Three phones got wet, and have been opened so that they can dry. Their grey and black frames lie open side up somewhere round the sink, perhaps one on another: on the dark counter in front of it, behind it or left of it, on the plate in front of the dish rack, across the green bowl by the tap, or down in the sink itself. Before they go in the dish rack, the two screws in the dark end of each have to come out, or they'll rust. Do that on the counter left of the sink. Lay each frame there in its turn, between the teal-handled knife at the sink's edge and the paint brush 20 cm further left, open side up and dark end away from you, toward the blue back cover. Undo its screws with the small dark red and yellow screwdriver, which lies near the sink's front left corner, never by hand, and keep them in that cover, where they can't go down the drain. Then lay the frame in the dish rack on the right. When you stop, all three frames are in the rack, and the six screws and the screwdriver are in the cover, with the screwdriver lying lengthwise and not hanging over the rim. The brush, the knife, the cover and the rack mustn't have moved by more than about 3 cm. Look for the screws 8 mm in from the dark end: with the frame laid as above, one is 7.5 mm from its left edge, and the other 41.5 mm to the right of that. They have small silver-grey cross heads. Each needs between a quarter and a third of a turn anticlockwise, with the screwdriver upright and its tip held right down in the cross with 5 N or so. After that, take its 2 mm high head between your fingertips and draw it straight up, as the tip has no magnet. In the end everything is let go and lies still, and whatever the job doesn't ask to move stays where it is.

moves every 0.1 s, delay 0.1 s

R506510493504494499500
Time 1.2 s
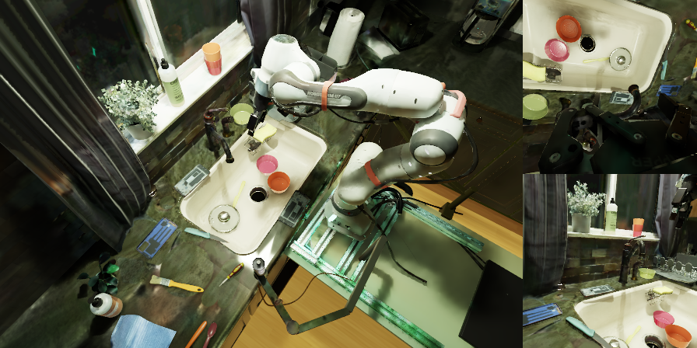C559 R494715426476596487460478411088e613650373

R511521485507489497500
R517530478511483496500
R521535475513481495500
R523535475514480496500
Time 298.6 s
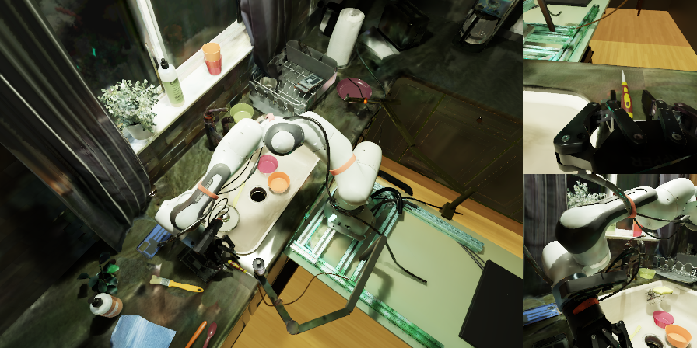C559 R475789323575553460452501412046e514695405

R499490498497500496500
R499493498498501497500
R499496499
hold
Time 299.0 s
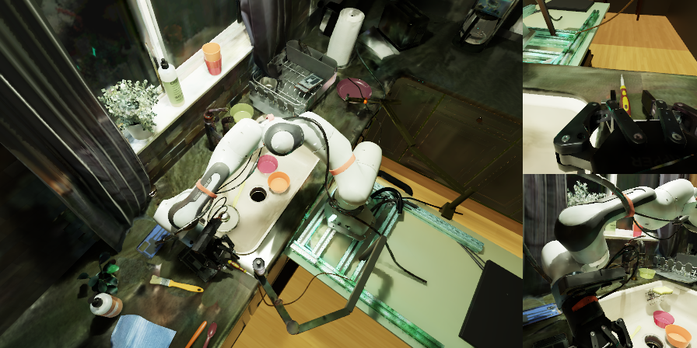C559 R475787322576550458452500413046e514696405

hold
hold
hold
hold
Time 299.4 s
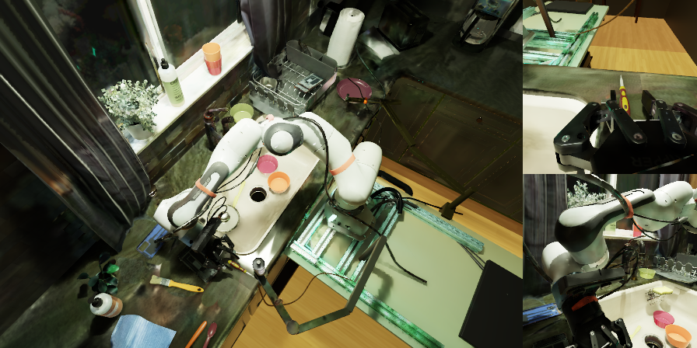C559 R475787322576549457451500413046e514697406

hold
hold
hold
hold
R504506499
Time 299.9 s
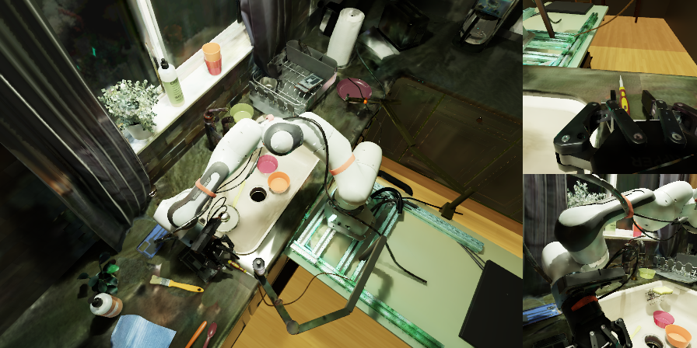C559 R475787322576549457451500413046e514697406

R507511497
R510515496500501501500
R510515496
R507517497
R505516499
R503517501
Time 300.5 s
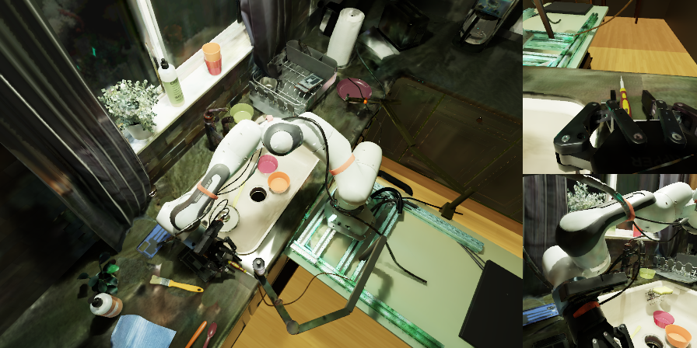C559 R477789321576548457451501413046e514697406

R502515501
R502516501
R501516500
R501515500
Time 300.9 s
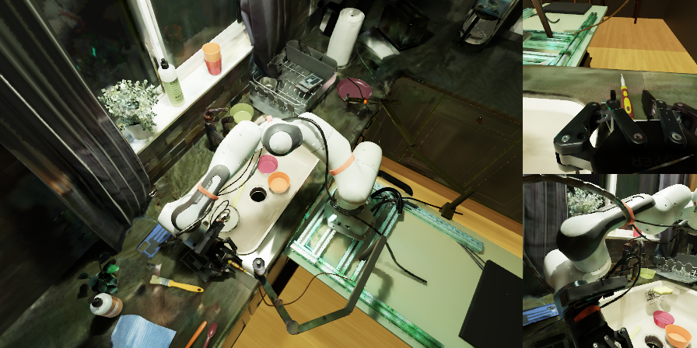C559 R478791321576548457450501413046e513698406

R501515500
R501513501
R501512501500499503500
R501511501500499503500
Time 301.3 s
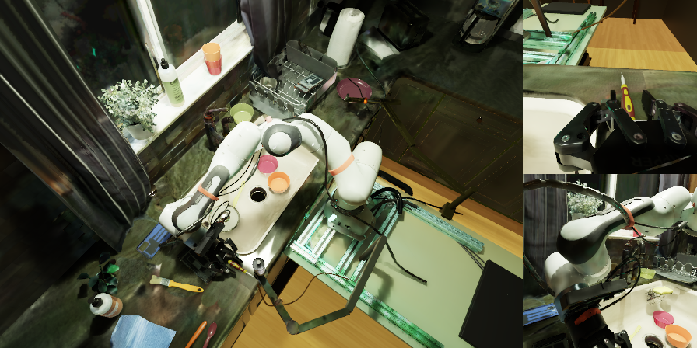C559 R478792321576547456450501414046e513699406

R500510501500499503500
R500510501500499503500
R500510501501499503500
R501509501500499503500
R501507501
R501503501
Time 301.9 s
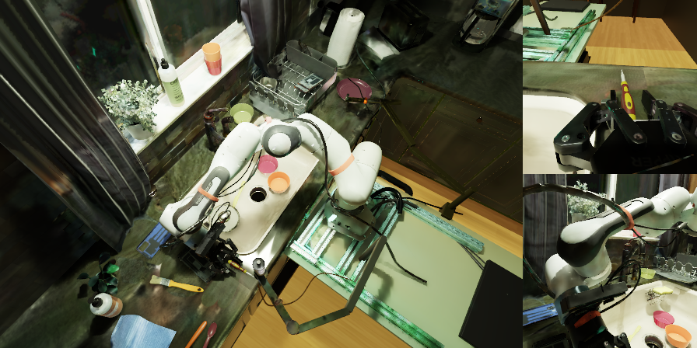C559 R478795320576548456449500414046e513699406

R501501502
R501500502
R501500502
R501501502
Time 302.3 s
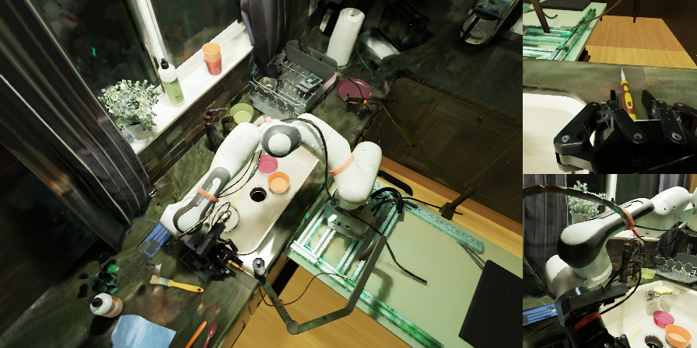C559 R478795320576548456450500414046e513699406

R500501502
R500501502
R500501502
R500501502
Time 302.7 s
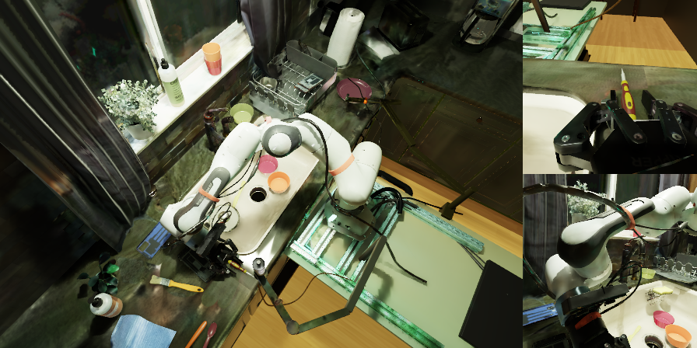C559 R478795321575549456450500413046e513699405

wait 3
R500501501501500500460
R500501501501500500460
R500501501501500500460
R501501499500500500467
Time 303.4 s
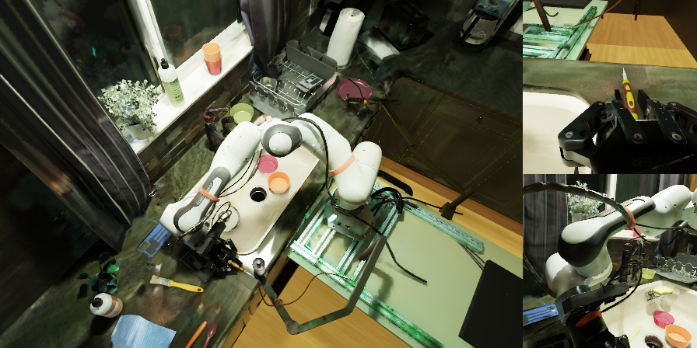C559 R478795321575550457450500413023e513698405

R501502498500500499477
R501502498500500499481
R501502498500500499481
R501502498500500499481
R501502498
R501502498
R501502498
R501502498
R501502498
R501502498
R501502498
R501502498
R501502498
R498482499501500501490
R494463501503501503490
R486457504508501510490
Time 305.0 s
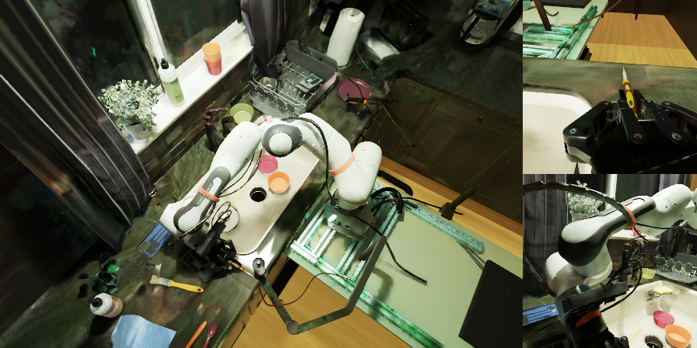C559 R477794322575551458451500413019e514695405

R479453506513502515490
R475455508516502520490
R474461510518502522490
R474466511519503522490
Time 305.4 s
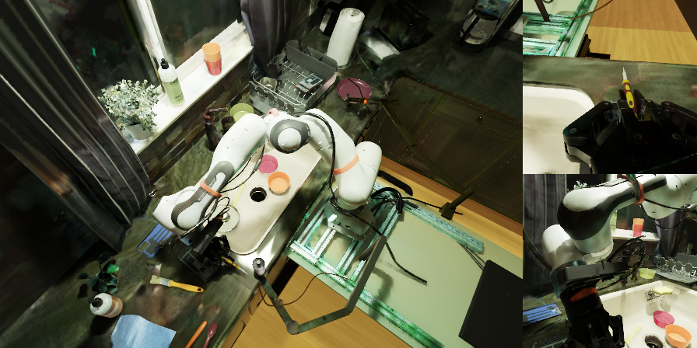C559 R469784324564568464450502414019e519685402

R475469511519504522490
R474473511519504522490
R473476512518504522490
R472480513518504522490
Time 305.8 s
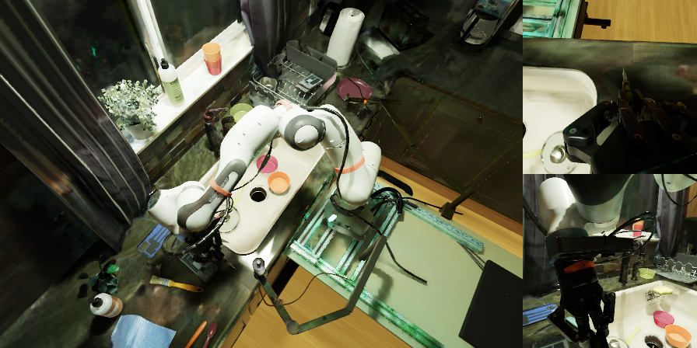C559 R460777327545586477447505415019e526673397

R471482514517505522490
R470485514517505522490
R469488514517506523490
R468490513516506523490
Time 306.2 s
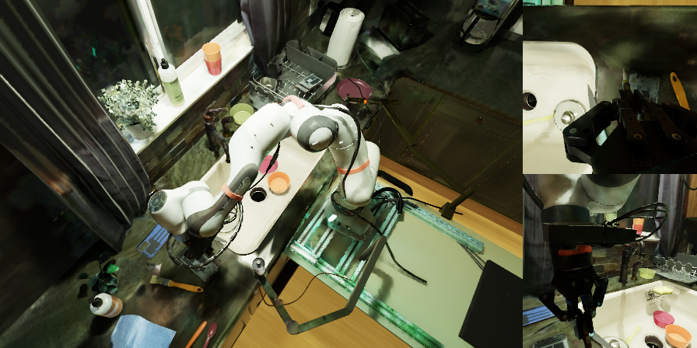C559 R449773332523597492444507418019e532666391

R468492512516506523490
R469493512515506522490
R469494512515506523490
R470495511513506522490
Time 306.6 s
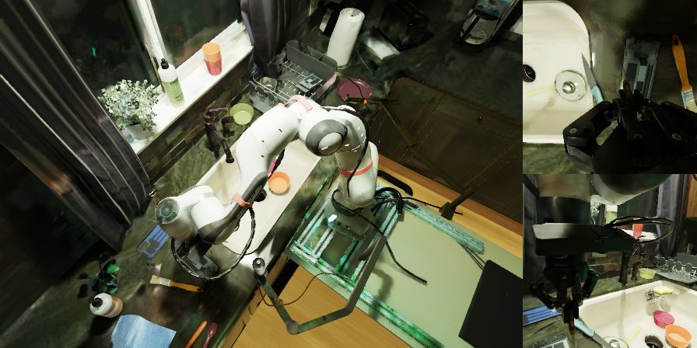C559 R437772337499600509440506420019e536663387

R473496510512505520490
R479497507509505516490
R483498505507504514490
R486499503505504512490
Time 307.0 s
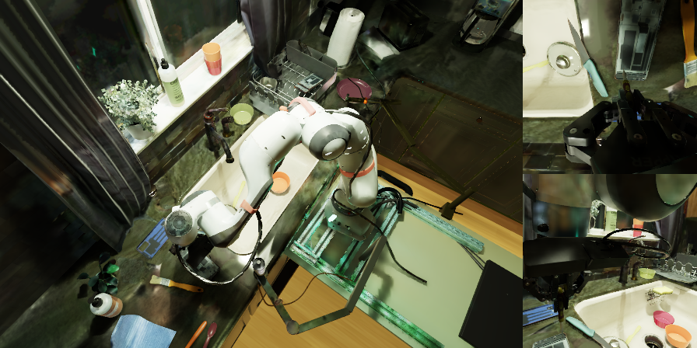C559 R429771340480596521437504422019e537662383

R489500503504504510490
R492501502504504508490
R494501501503504507490
R497504498501503505490
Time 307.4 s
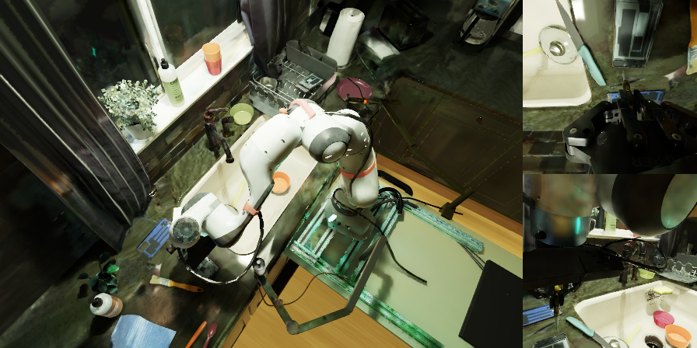C559 R425771342472592526436502423019e537662382

R499507497500503503490
R501507496499503501490
R502507496499503501490
R501507495498503501490
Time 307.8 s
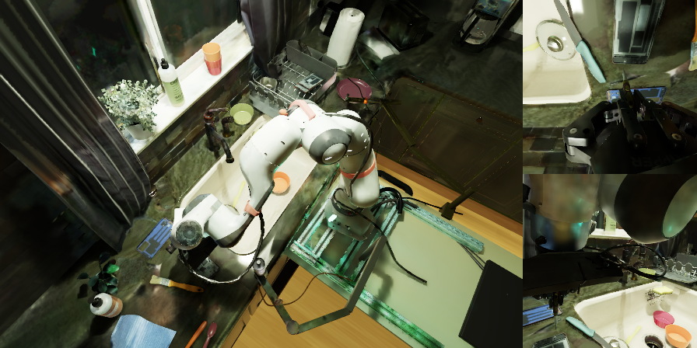C559 R424772343470591528436502423019e537662381

R501507494498503500490
R502507494498502500490
R502506494
R502506494
R501505494
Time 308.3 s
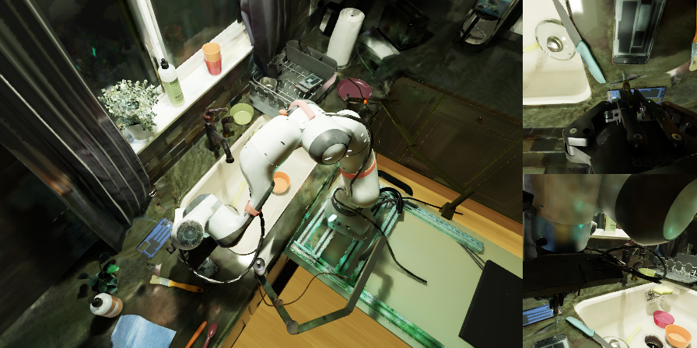C559 R424772343470591527436502423019e537662381

R501505494
R501505495
R501504495
R500503496
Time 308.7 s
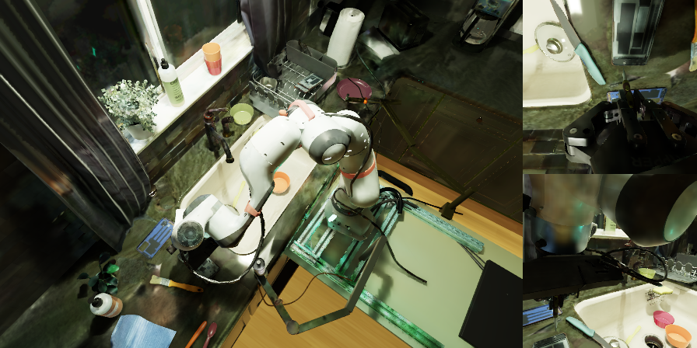C559 R425773342470591527434501424019e537662381

R499502497
hold
R498499500
R498499501
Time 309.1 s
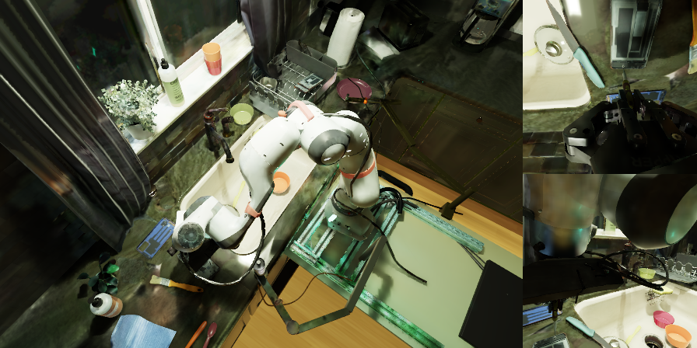C559 R425774341470592527434500425019e536663381

R498499501
R498499501
R498499500
hold
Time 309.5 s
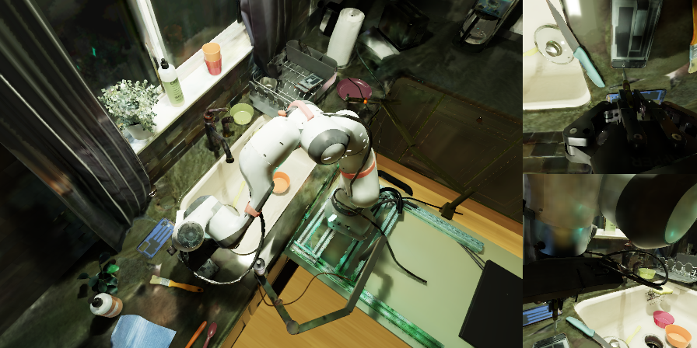C559 R425774342470592527434500425019e536663381

hold
hold
hold
hold
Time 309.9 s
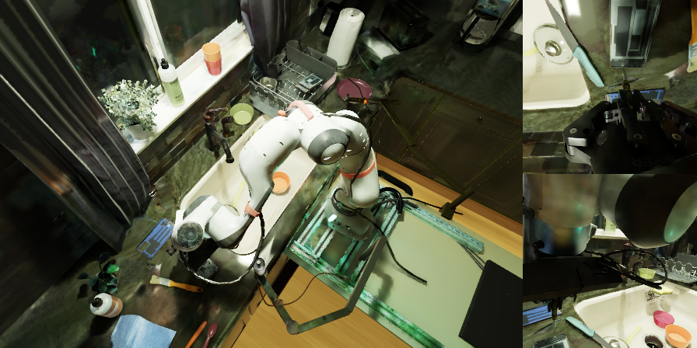C559 R424774341470592526434500425019e536663381

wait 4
R501500500
R501502500
R501504500
R501505500
R501506500
R501504499
R501503499
hold
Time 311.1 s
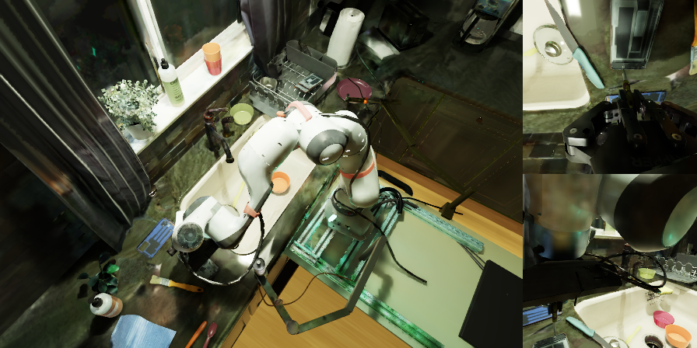C559 R425775341470592527435501424019e535663381

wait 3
R500502499
R500503499
R500503499
R500504500
R500504500
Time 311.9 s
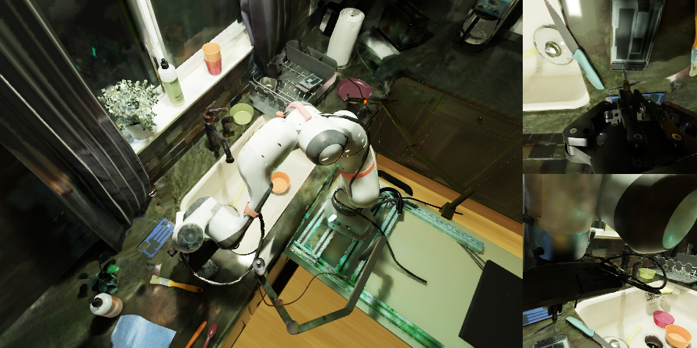C559 R425776341470592527435501424019e535664381

R500504500
R501504500
R501503500
R501503500
R501503500
R501503500
R501503500
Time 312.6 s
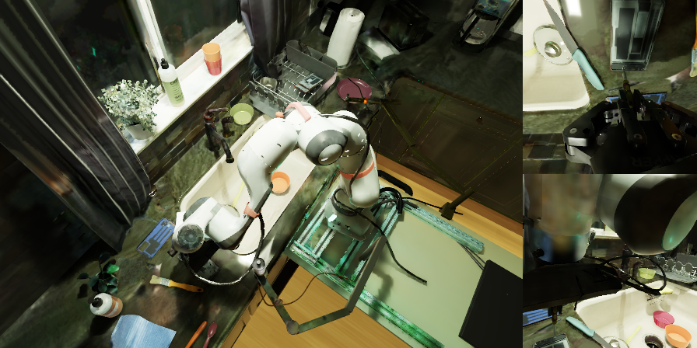C559 R425776341470592527435501424019e535664381

R501503501
R502503501
R502503501
R503503501
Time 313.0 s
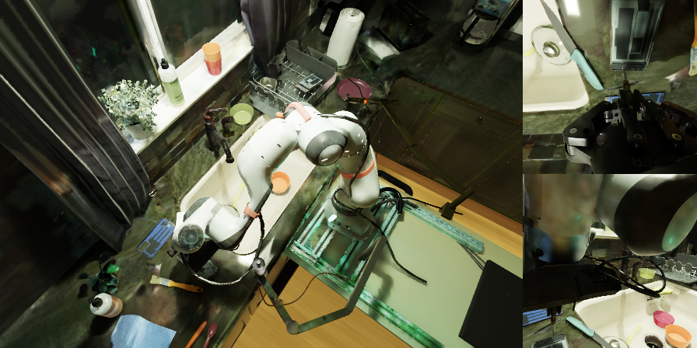C559 R424776341469591527434500425019e535664381

R503503501
R503503501
R503503501
R503503501
R505505501
R507506501501500498490
R509508501501497497490
R512509501501495497490
R512509501501490497490
R512509501500486497490
R512509501500481496490
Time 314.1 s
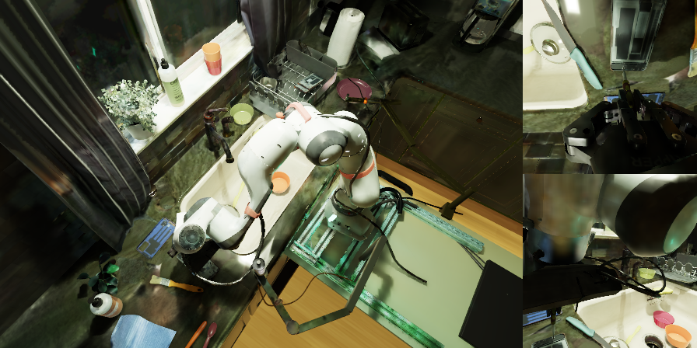C559 R424776340468591526439501421019e535663381

R512509503500478496490
R512509503500476496490
R513509503500474496490
R513509503500473497490
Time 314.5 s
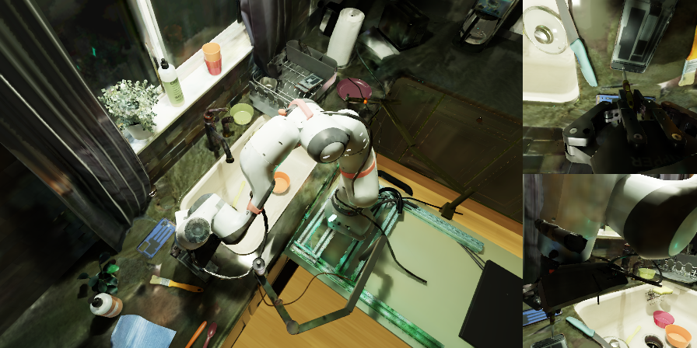C559 R424776340464591518456501410019e537662383

R513509503500473497490
R513509503500473497490
R513509503501473497490
R513509503501473497490
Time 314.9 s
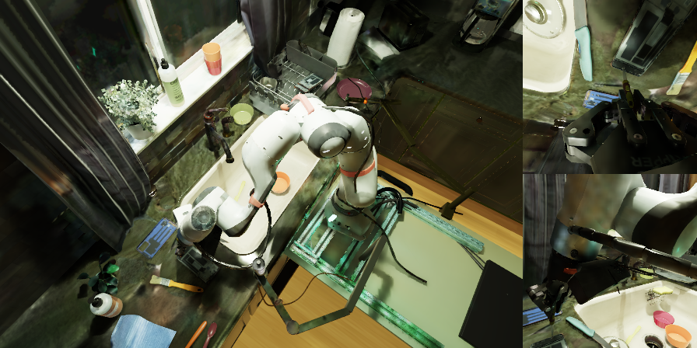C559 R424776340460591508481500402019e538661387

R513509503501473496490
R513509503500473496490
R512509503500473496490
R510509503500473496490
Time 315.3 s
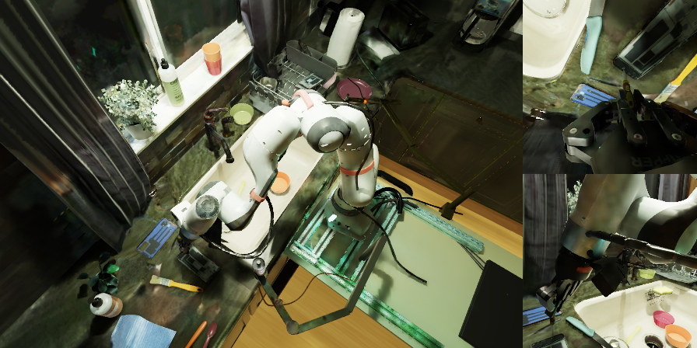C559 R425776340459591498506501400019e538661392

R509509502500473497490
R509509502500473497490
R508509502499473496490
R508509502499473496490
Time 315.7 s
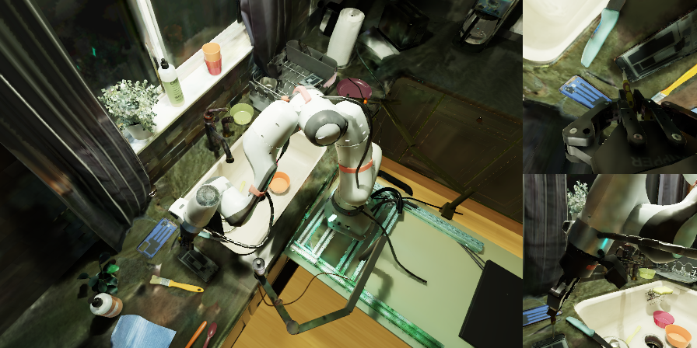C559 R425776341460591489531502405019e538662398

R507509502499473496490
R507509502499473497490
R506509502499472497490
R506509502499472496490
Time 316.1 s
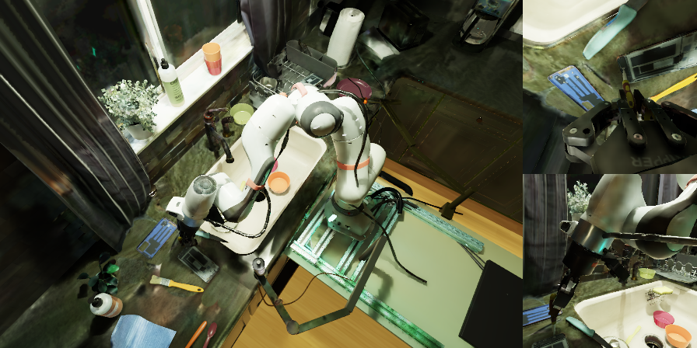C559 R425776341464591479554502416019e537665406

R505509502499472495490
R505509502500472495490
R504509502500472495490
R505509502499472495490
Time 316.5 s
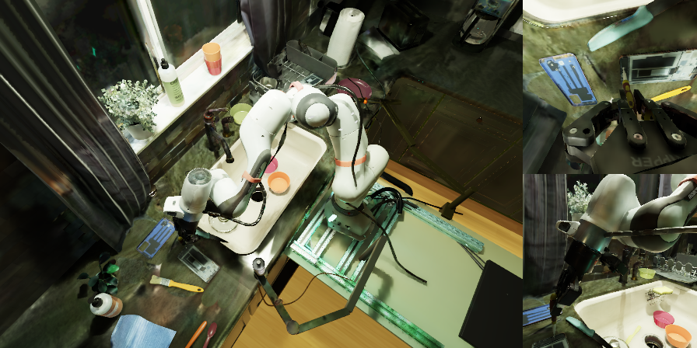C559 R425776341470591472574503432019e535670414

R505509503499472495490
R505509504499472495490
R505509505499471495490
R504509505498471495490
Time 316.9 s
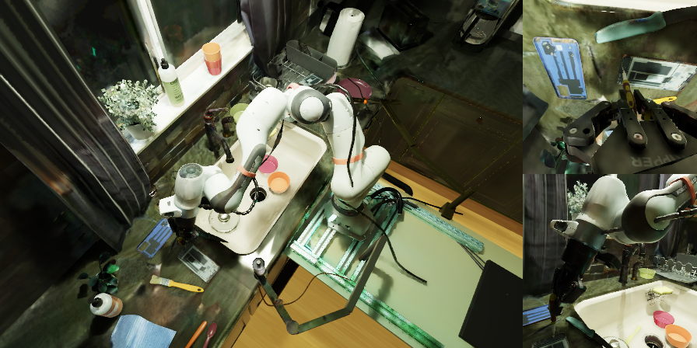C559 R425776341478592466588503453019e532676420

R504509506498471495490
R504509506498471496490
R504509506498471496490
R504509507498471496490
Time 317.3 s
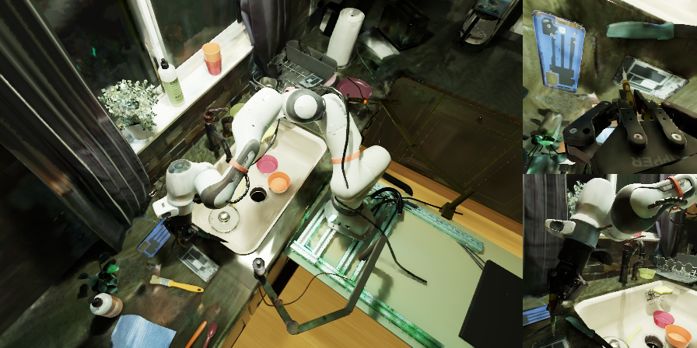C559 R424776341488592462597503477019e529683424

R503509507499472496490
R502509507499471496490
R502509506499471496490
R501509506499471497490
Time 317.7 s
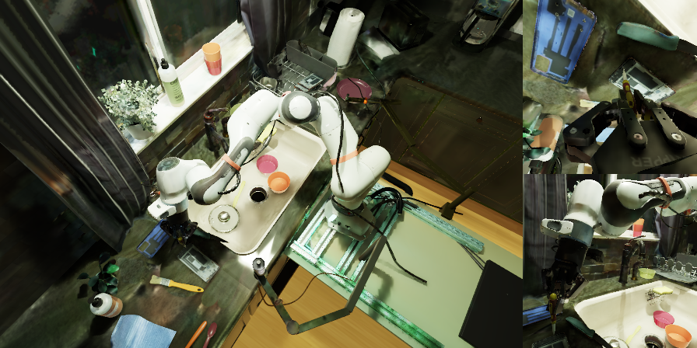C559 R424776341499592461600502502019e526688425

R500509507499471497490
R500509507499471497490
R500509507499471497490
R499509507498475497490
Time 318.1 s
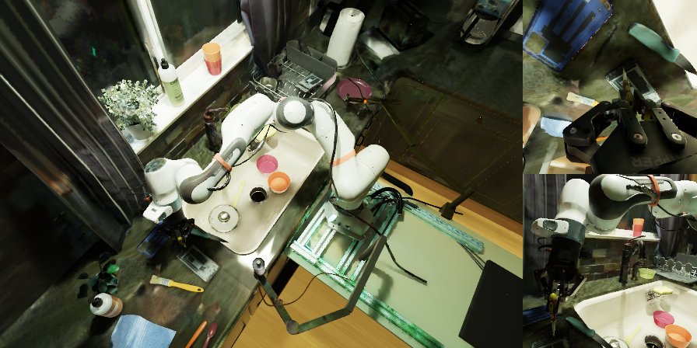C559 R424776341509592463596501528019e522693422

R499509507498479497490
R499509507498486497490
R499509507499491498490
R500509507499494498490
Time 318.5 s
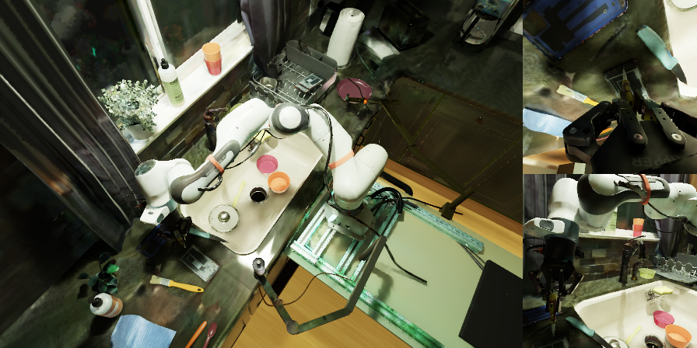C559 R424776341516592464591500541019e519696419

R500509507499495498490
R500509507499495498490
R500509507499496498490
R500509507499496499490
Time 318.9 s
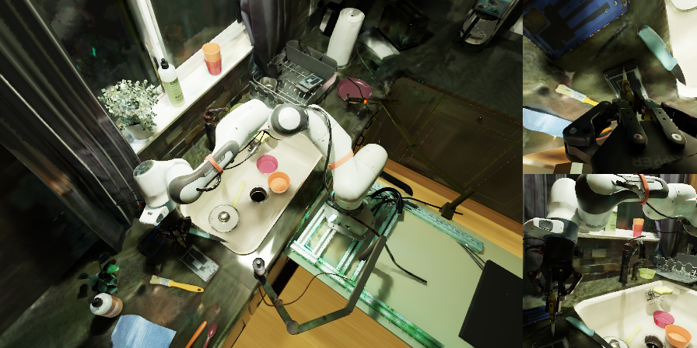C559 R424776341517592464591500542019e519696419

R500509507499496499490
R500509508499496499490
R500509508499497499490
R500509508499497499490
R500509508499497499490
R500509508499497499490
R500507506
R500505505499499499490
R500504504499501499490
R500502503499503499490
R500502503499504499490
R500501503499504499490
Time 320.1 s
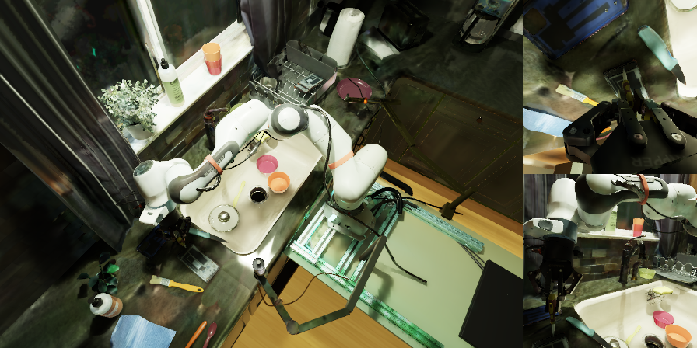C559 R424776341516592464591500541019e518696418

R500501503499503499490
R500501503
R500501503
R500501503
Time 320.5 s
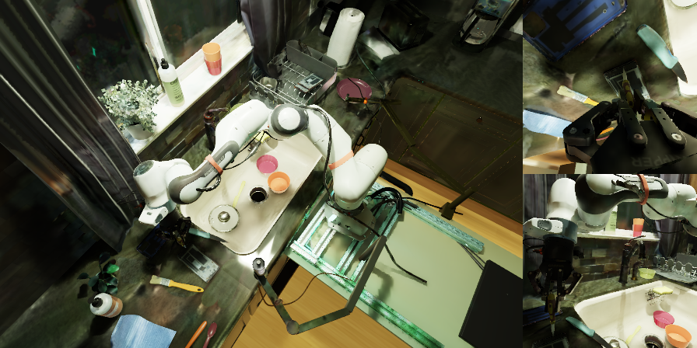C559 R424776341516592464592499539019e518696418

R501501503
R501501503
R501501504
R501501504
R501501504
R501501504
R501501504
R501501504
R501501504
R500499503
R500497503
R500495502
R500493502
R500489502
R500486502
R500486502
R500486502
R500486502
R500486503
R499487504
R499488505
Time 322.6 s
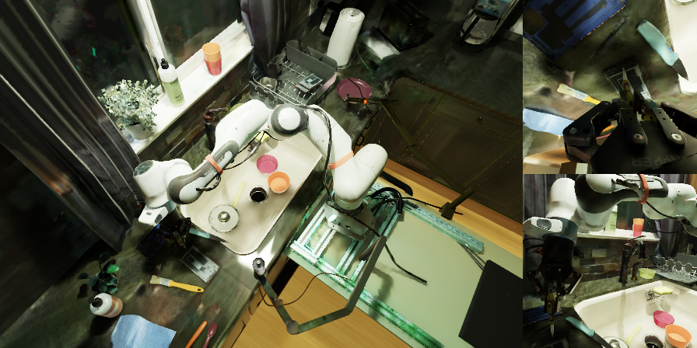C559 R424775340517591462592499538019e519696418

R498491506
R499496505
R500500504
R501502502
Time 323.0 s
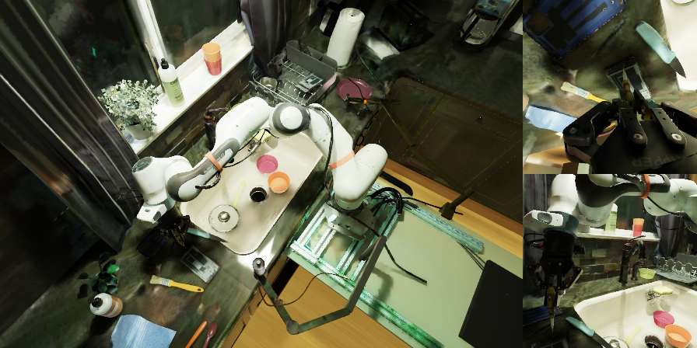C559 R423772341515592463593499537019e519694418

R502503500
R502502499
R502501498
R501500498
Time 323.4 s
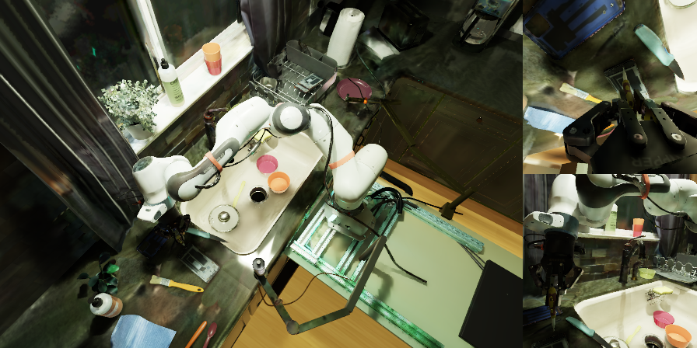C559 R423773342516592463592499538019e519694418

R501500498
R500500498
R500500498
R500500498
R500500498
R500500498
R500500498
R498499495502507499490
R497498493505514497490
R495498491508521496490
R492497491511525497490
